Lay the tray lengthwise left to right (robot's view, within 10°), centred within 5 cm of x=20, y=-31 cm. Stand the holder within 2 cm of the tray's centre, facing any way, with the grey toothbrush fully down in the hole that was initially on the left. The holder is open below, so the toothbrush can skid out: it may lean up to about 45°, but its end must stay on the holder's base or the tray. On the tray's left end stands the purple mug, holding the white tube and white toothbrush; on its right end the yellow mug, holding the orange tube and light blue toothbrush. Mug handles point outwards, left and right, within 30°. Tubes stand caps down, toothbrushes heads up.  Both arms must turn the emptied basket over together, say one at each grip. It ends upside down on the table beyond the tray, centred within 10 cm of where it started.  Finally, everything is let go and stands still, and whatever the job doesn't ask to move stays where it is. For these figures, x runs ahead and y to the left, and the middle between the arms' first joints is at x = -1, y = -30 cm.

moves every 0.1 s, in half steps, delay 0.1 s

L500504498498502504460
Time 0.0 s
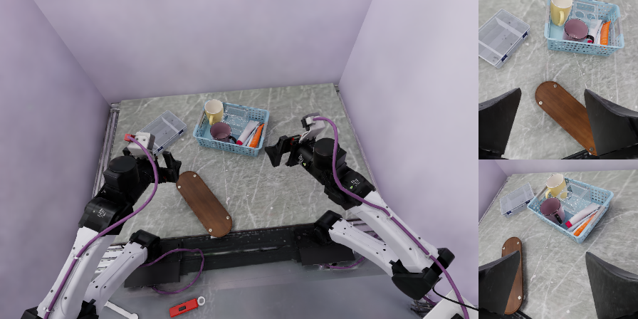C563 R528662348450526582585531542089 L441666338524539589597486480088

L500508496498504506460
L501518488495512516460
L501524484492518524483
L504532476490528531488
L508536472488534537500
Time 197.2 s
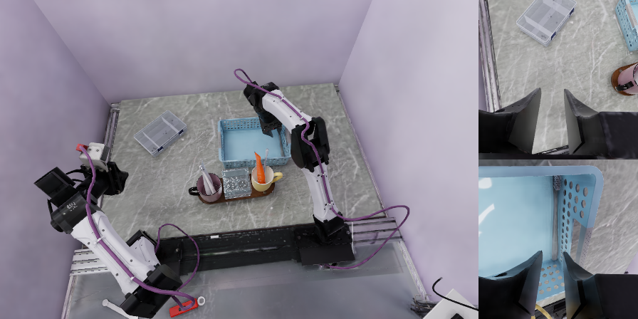C563 R536713391534591522593463509028 L406670330514548587599498485033

R513516511494506502500
R511512509494506502500
R512508503494504502500
R512504499494504500500
R510502497494504500500
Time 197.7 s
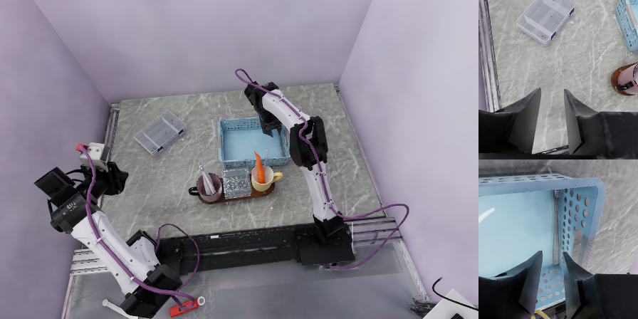C563 R536715393534592521593464508028 L406670330514548587599498485033

R510502497494504500500
R510504497
R510504497
R508504497
R504500498
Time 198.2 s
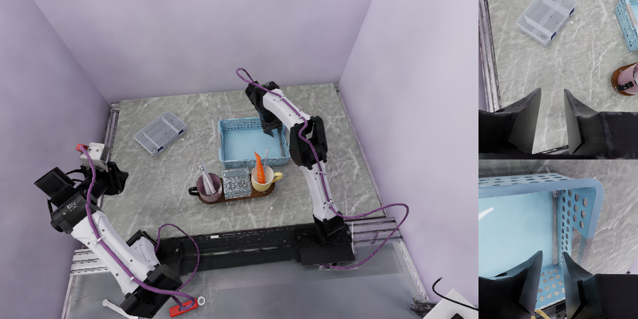C563 R537716393535592519593464507028 L406670330514548587599498485033

hold
hold
hold
hold
R495502508506498502487
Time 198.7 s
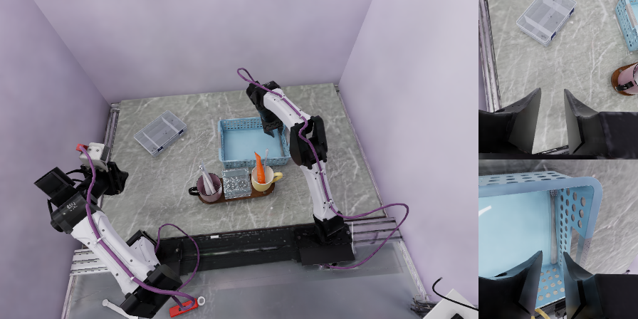C563 R538716393535592518593464507028 L406670330514548587599498485033

R493504516508498505487
R503518514508500503490
R513532511508500503500
R524544504504502500500
R530540502502502500500
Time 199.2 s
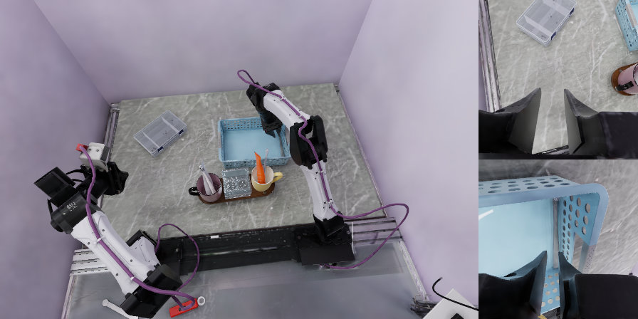C563 R538720393535592518593464506016 L406670330514548587599498485033

R525526512506500502500
R519522515508498503500
R511512513508496503500
R507508508506496502500
R507504508506496502500
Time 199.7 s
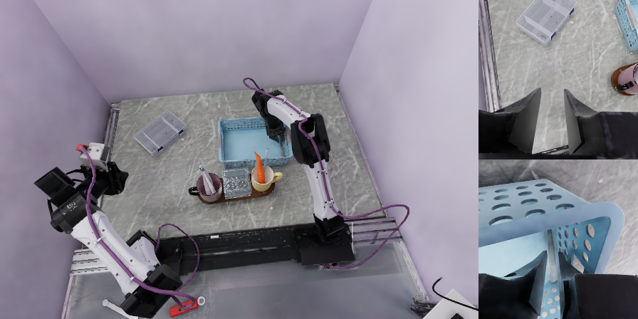C563 R543728393536592515593463504016 L406670330514548587599498485033

R508506506504496502500
R506508506504494500500
R506510506504494500500
R506514504504494500500
R508516501
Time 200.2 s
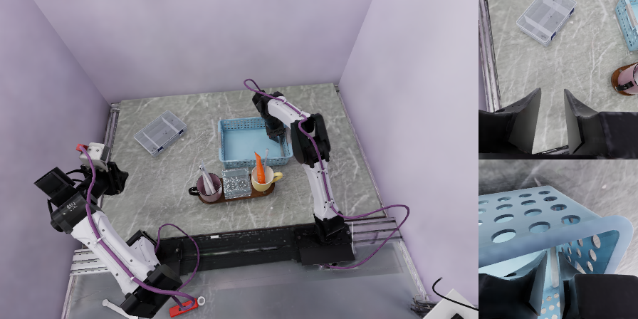C563 R543730394535592517593465503016 L406670330514548587599498485033

R508514499500496498500
R508510499
R508506499
R508506499
R508506499
R508506499
R508506499
R508506499
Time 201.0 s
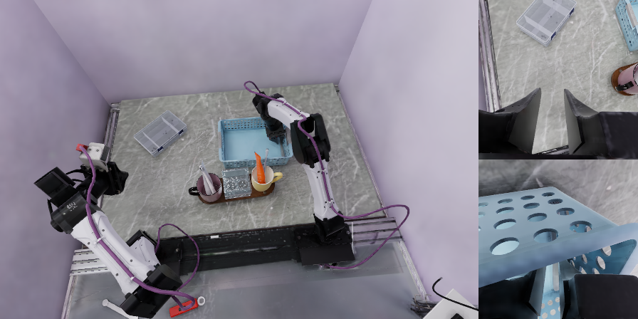C563 R543731393534592517593465504016 L406670330514548587599498485033

R508506499
R508506499
R508506499
R506506498
R506506498
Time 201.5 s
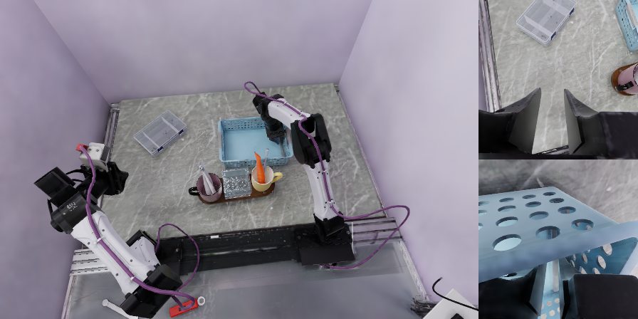C563 R543731394534592518594465505016 L406670330514548587599498485033

R506506498
R506506498
R506506498498500498485
R506506498498500498485
R506504498498500498492
R504504500500500498493
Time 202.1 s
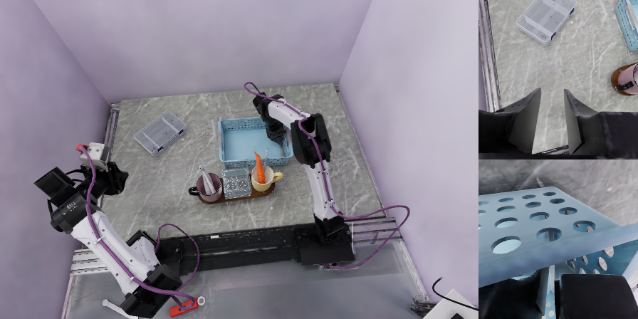C563 R543732393534592518593465505008 L406670330514548587599498485033

R504504500500500498493
R504504500500502498493
R504504500
R504504500
R502504500
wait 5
R498498504502500500494
R497494510506502500494
R495482514514502501494
R493468518522502499494
R491440513534502500494
R487412511542502501494
R481378511550502503494
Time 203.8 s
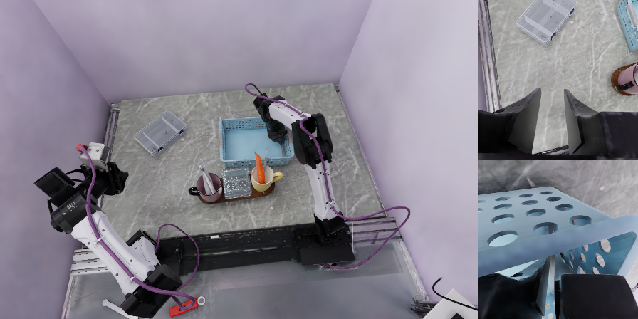C563 R545731393537591521592462503008 L406670330514548587599498485033

R471348518558500506494
R465360522550498505494
R463354520552498507494
R467356514552498505494
R470350502550496505494
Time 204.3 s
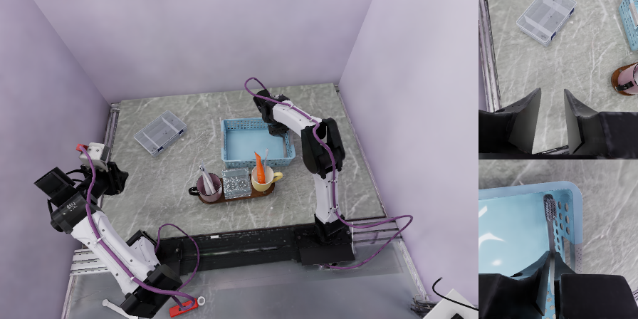C563 R545717393538584540592461494008 L406670330514548587599498485033

R470334498550496507494
R470358504542496509494
R476360506538496508494
R475360508536496508494
R473334518539494513494
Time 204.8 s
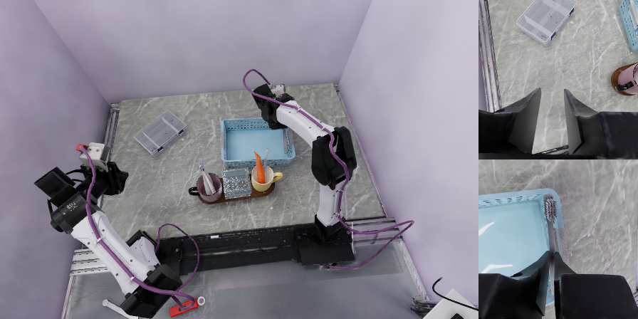C563 R543700393537576554592463488008 L406670330514548587599498485033

R471342516535494512494
R475320518539494515494
R482358507529494510494
R482352507528494508494
R482340507530494508494
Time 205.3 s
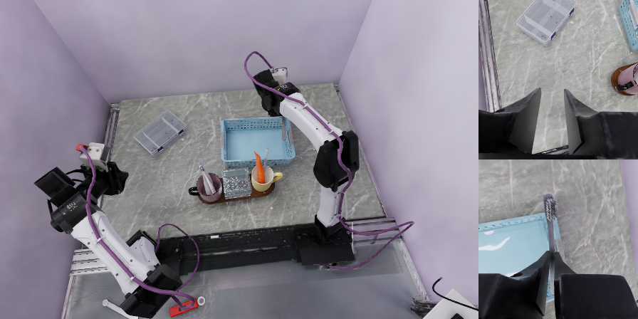C563 R540684399534569564594470483008 L406670330514548587599498485033

R482358503528494508494
R469350514535490512494
R457360517537484516494
R436358502541474521494
R419362487544464527494
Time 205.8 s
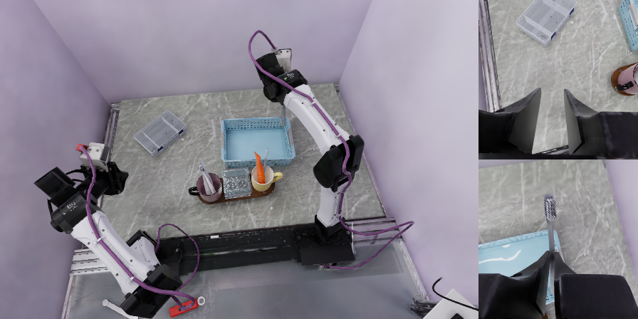C563 R538665403530560574595478480008 L406670330514548587599498485033

R411396454539456525494
R409410426534450526494
R426412435531456524494
R424410435532456526494
R420416437532454526494
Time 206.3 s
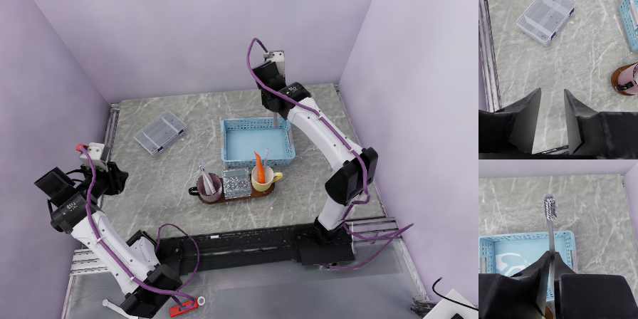C563 R528659396511553584599486495008 L406670330514548587599498485033

R424432435529456524494
R419428427530452526494
R417420427532450528494
R430420437530458526494
R424416433532454526494
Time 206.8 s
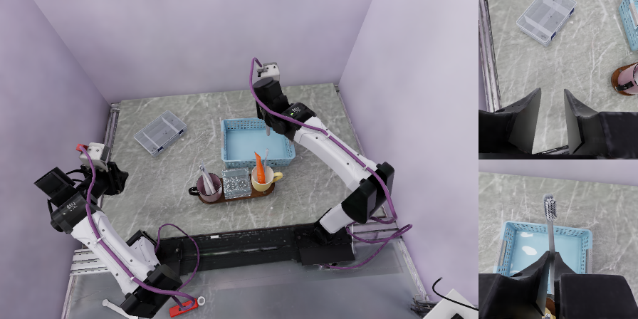C563 R519660385491547588599492514008 L406670330514548587599498485033

R420416429532452528494
R432426438529458524494
R426422429530456526494
R424418427534454528494
R436424434530458526494
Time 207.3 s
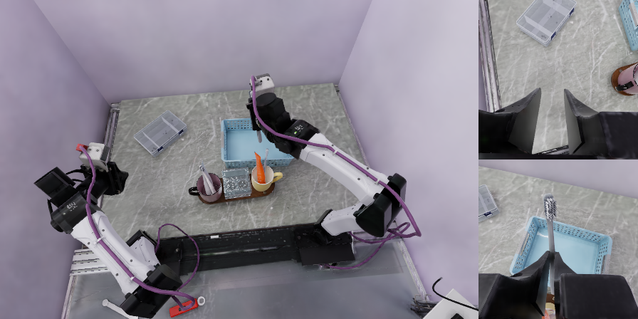C563 R510658375472539588595496532008 L406670330514548587599498485033

R433418426532456528494
R429410423534454530494
R433416426532456530494
R427416417532452530494
R427412415536452532494
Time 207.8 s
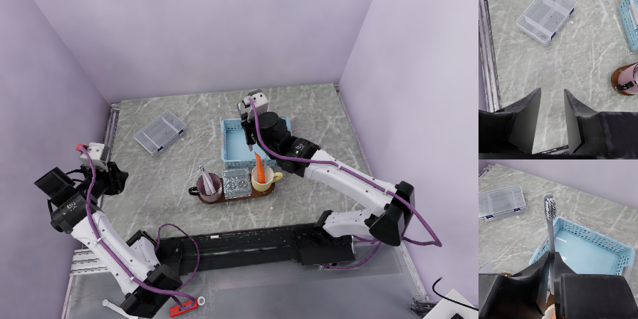C563 R501658365453529584587499549008 L406670330514548587599498485033

R438414428532458530494
R437412420534456532494
R435406416536454534494
R447410424532460532494
R441410414534454532494
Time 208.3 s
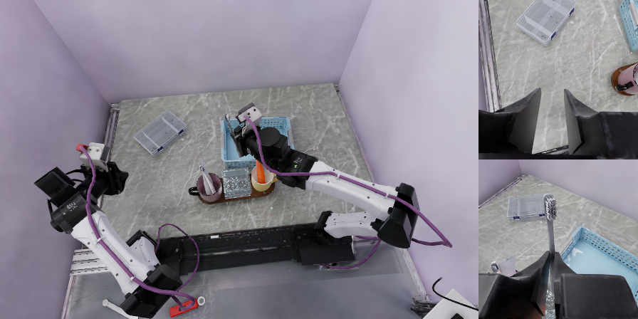C563 R491658355437517575576499564008 L406670330514548587599498485033

R442404410536454536494
R451408419532460534494
R451414413532458534494
R455416413532460536494
R473446414528464536494
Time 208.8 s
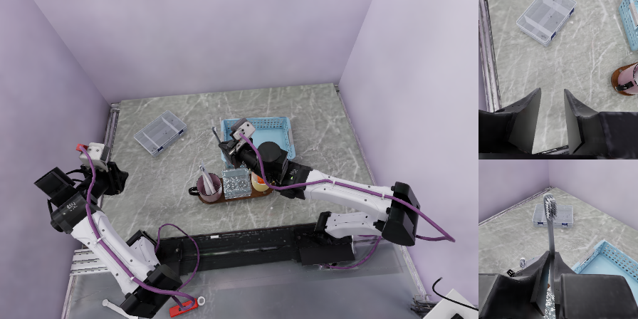C563 R483657345424505564564498577008 L406670330514548587599498485033

R491474415526468532494
R504468434522476529494
R514464445518480527494
R511454453518482527494
R513462453516484525494
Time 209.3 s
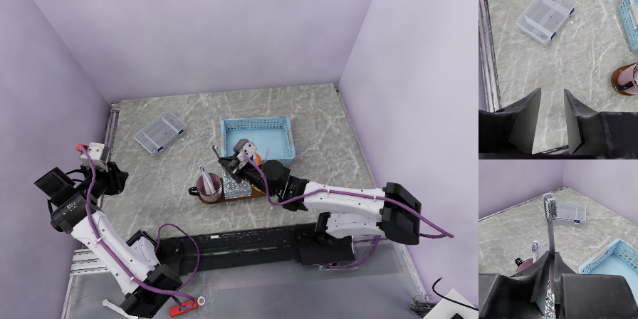C563 R483668338418501558558497582008 L406670330514548587599498485033

R509468456515484521494
R505462458513484519494
R502452464513484519494
R498448466513484519494
R496448466513484519494
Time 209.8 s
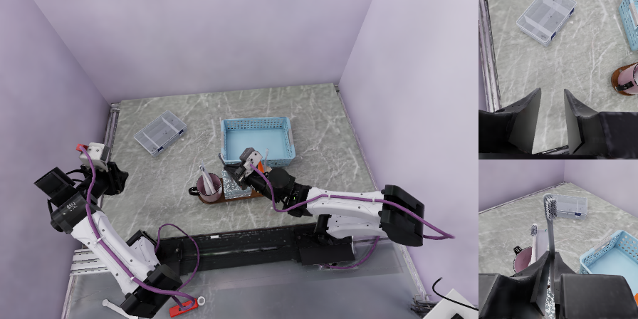C563 R487675336418501557557497582008 L406670330514548587599498485033

R494450468511484517494
R494452468511484517494
R492450467511484517494
R494452468511484517494
R492446467511484517494
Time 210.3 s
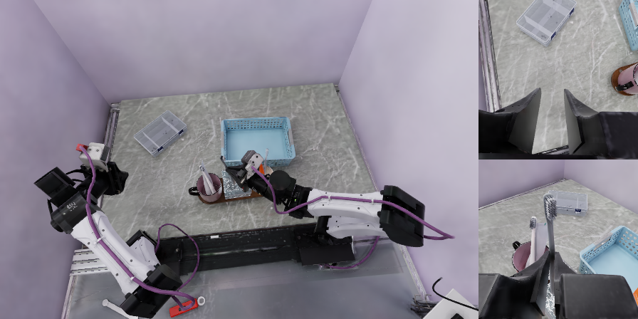C563 R488678335418502557557497582008 L406670330514548587599498485033

R490446467511484517494
R490444469511486515494
R490444471511486515494
R490444471511486517494
R490444471511486517494
R490446473511488515494
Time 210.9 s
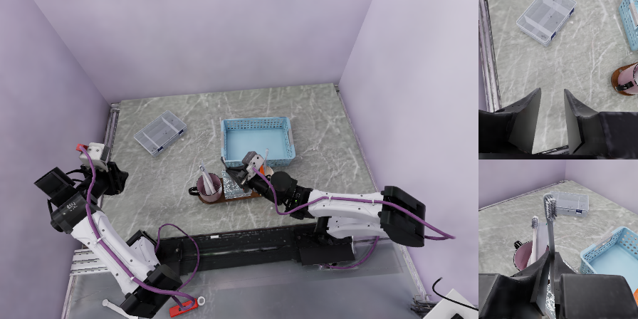C563 R488677334417500556556497583008 L406670330514548587599498485033

R491458481507490510494
R495476492506494506494
R496488500
R496492502
R498494504
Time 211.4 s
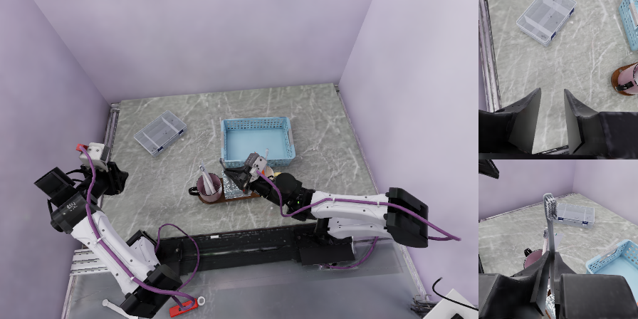C563 R487672331414493550551496586008 L406670330514548587599498485033

R500498504
R500498504
R500500504
R500500504
R500500504
R500500504
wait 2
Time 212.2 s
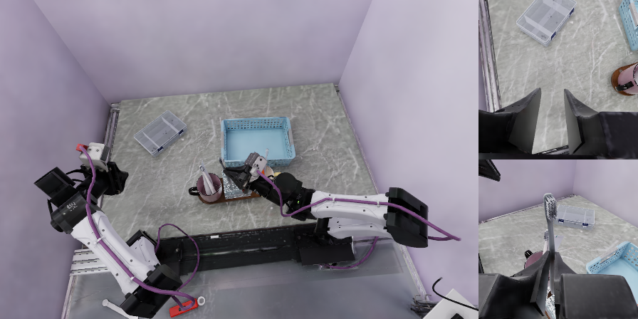C563 R486671331414492550551496586008 L406670330514548587599498485033

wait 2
R500498502500502502494
R500492502500502504494
R496504502
R494514502500500502494
R494504502502500506494
R498492500503500512494
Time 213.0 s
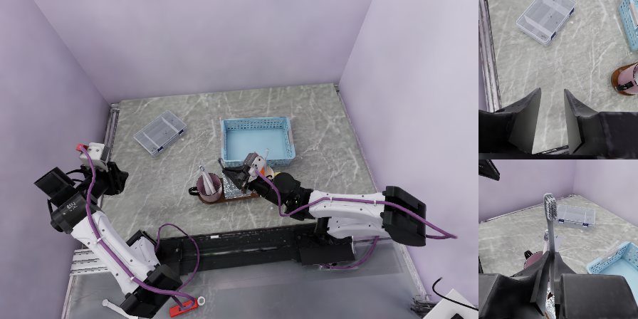C563 R485672331414493550551496586008 L406670330514548587599498485033

R502502498505500516494
R504522498505500516494
R506562498503500510494
R508582497502500506494
R508576497502500504494
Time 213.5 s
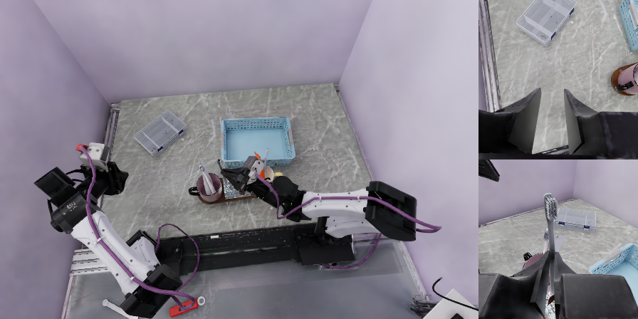C563 R484677332414488550551497586008 L406670330514548587599498485033

R510558495500500504494
R510538495502500504494
R510524495502500504494
R510522495
R510526495
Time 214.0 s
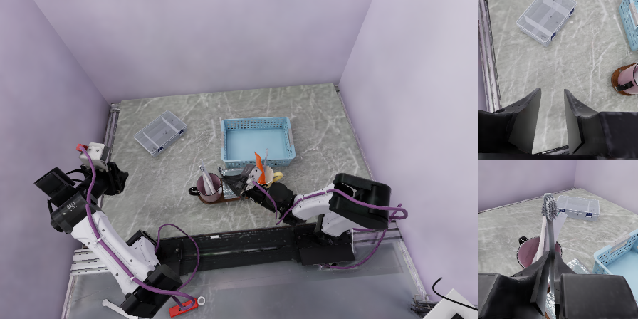C563 R484689332414490550551496586008 L406670330514548587599498485033

R512528493
R512530493
R512524493498500500494
R512518493
R512516493498500498494
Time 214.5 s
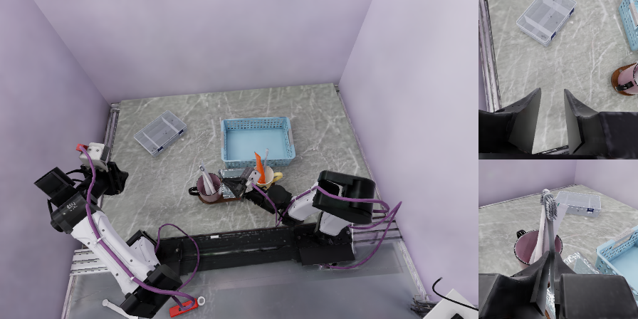C563 R483694332414491550551496586008 L406670330514548587599498485033

R514524493
R514530493496500494494
R514528493496500494494
R514520493
R512514493
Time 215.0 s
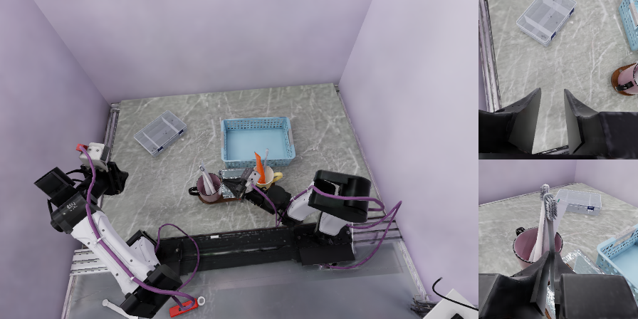C563 R483695332414492551551496586008 L406670330514548587599498485033

R512514493
R514514493
R514514493
R512512493
R506502496
R502502496
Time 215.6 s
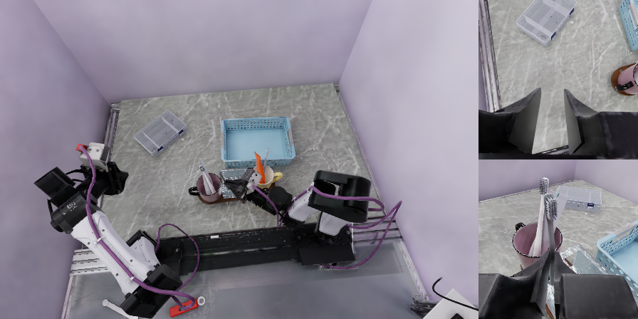C563 R485697331414493551551496586008 L406670330514548587599498485033

hold
hold
hold
hold
hold
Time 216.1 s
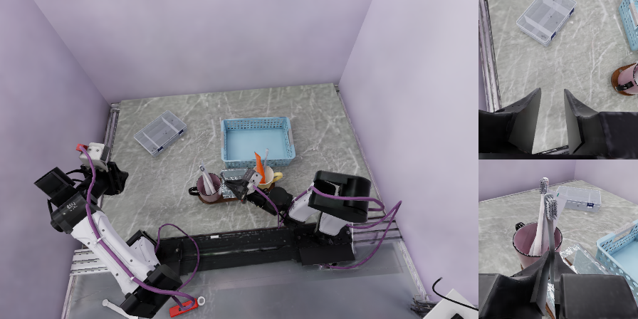C563 R485697331414493551551496586008 L406670330514548587599498485033

hold
hold
R500502500500500500522 L500500500500500500494
R500502500500500500522 L500500500500500500494
R500502500500500500519
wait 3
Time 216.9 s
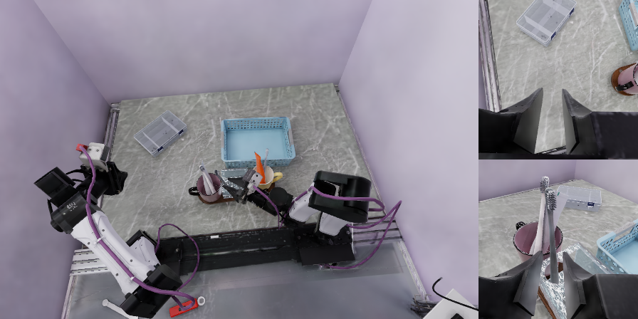C563 R485697331414493551551496586028 L406670330514548587599498485028

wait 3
R500504500500500498500
R502506500498500496500
R508508499
R516508495499502492500
R529508488497502490500 L498496504502500502500
R539506482497502490500 L496494506504502504500
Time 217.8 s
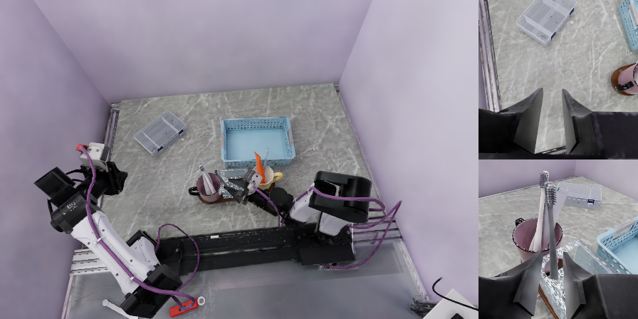C563 R486699330414495551551496586028 L406670330514548587599498485028

R548512477495502486500 L491490515507506510500
R552530473493502478500 L486484525511510515500
R548526477494502476500 L483480543517518521500
R543516481494500476500 L482476555520526527500
R541496487493502478500 L483478573522534529500
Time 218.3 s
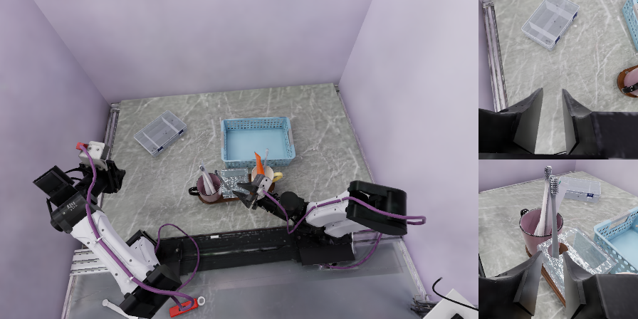C563 R494696325414499550550495586028 L404669333514545588598505482028

R541486489493502478500 L485482585524540530500
R537472488495502478500 L488482587526540530500
R533458490495502480500 L495480586528540530500
R522476493495502480500 L498480562525530524500
R519474491499498484500 L503476552525526522500
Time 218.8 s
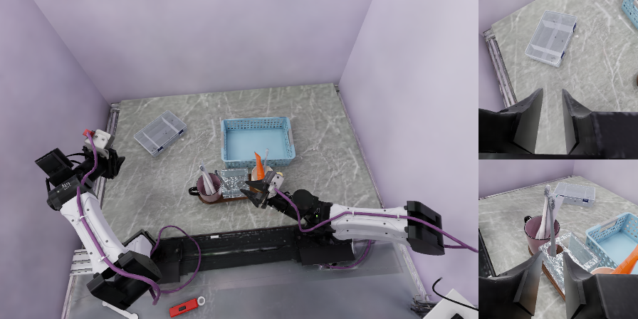C563 R501684323414499551551495586028 L401670346527541587591518463028

R515468489503496486500 L505480548523524519500
R513444485508492493500 L507486553521526519500
R511438485510492499500 L507490543517522515500
R515422487522486503500 L509492549519524517500
R519422487530482502500 L512490557523528519500
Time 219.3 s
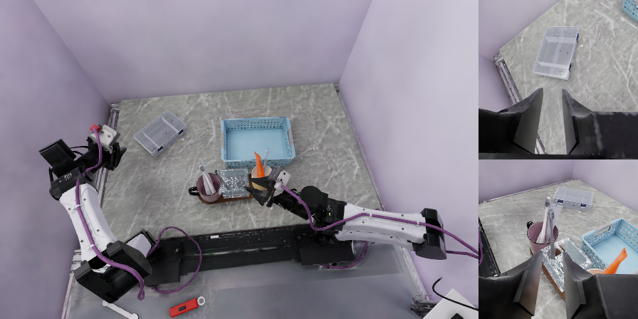C563 R504675321413498550550494586028 L402669354534536587584530454028

R515436489528482500500 L515492551521526515500
R524448506534486496500 L516496557523528517500
R531466518541488493500 L520494561525530520500
R542474533549492489500 L531500572529536522500
R548476535555492489500 L535508578531540524500
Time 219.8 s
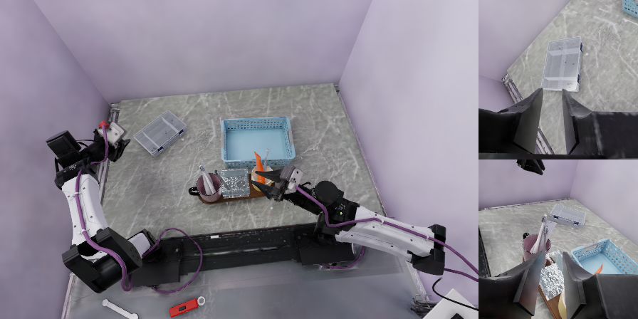C563 R510665323412488545547481586028 L404670364544532584573542446028

R542488527557490484500 L537504577535540524500
R537494522557490482500 L539502573537538524500
R533488518559490482500 L544500569539538525500
R533482518561490482500 L548502565539536523500
R535478518561494482500 L552506559539536523500
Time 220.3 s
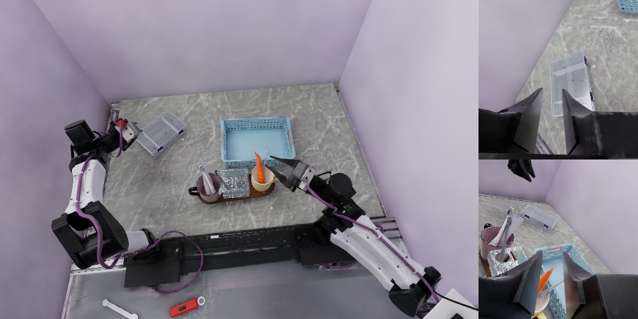C563 R521662334413481546549454574028 L411675377558527577554558439028

R535480520561496480500 L556510558537536520500
R533486522560496478500 L561514552537536520500
R534488526558498476500 L563518548537536518500
R536490526556500473500 L565516544539536519500
R537488524556500472500 L568516540541536517500
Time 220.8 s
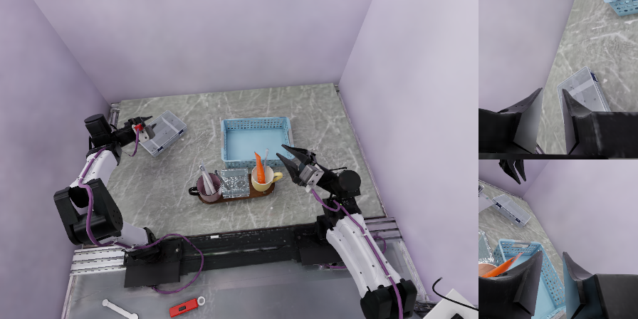C563 R529660342413477544546429554028 L421680387571521567535573441028

R539492525558502470500 L574520535541536517500
R540496529556504468500 L578524531543538517500
R540502531552504467500 L581526525543538515500
R538500528550504467500 L581528519541536513500
R538500528548504467500 L579528513541534513500
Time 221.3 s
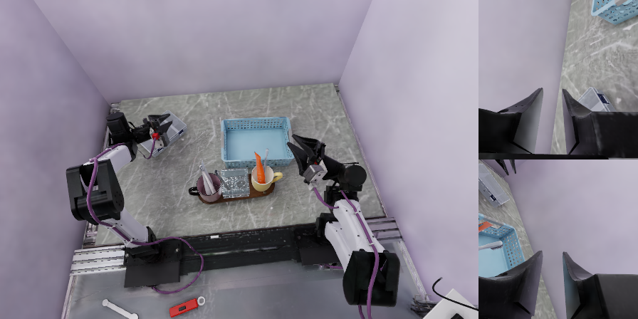C563 R538661351412480544536412531028 L434688394582516555516586451028

R538500530546504465500 L580526507543534511500
R542498533544504465500 L582528501543534511500
R544494539544504465500 L582532495542534509500
R545494541542504465500 L583536487542534507500
R545498545540504464500 L583536483542534507500
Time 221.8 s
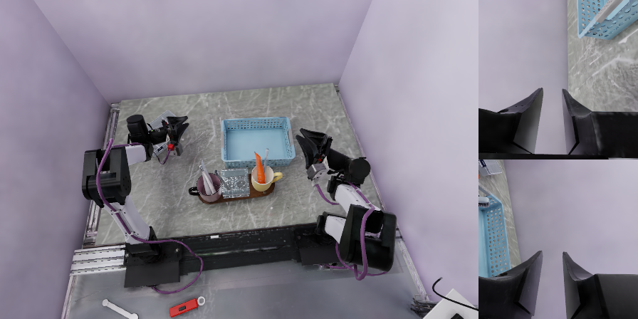C563 R546665359411487544521403513028 L449695395591511540503595468028

R549502547538504466500 L582538477542534505500
R551508551534506466500 L582540471542532505500
R541510541526504474500 L562528474534526502500
R538510536523506477500 L558532472528524502500
R536518536521506479500 L556538468524522502500
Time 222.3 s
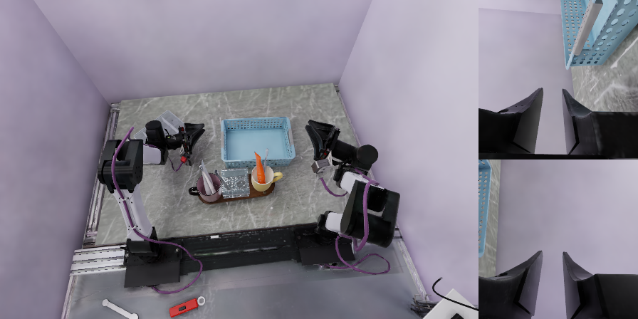C563 R554665367411493545503400491028 L464704392597507524496599488028

R533540542515506485500 L554544467518522501500
R527558542511506489500 L554550467512520501500
R516578537503504492500 L538536474506514500500
R510586533498504494500 L521520483504508500500
R508572525 L513510489
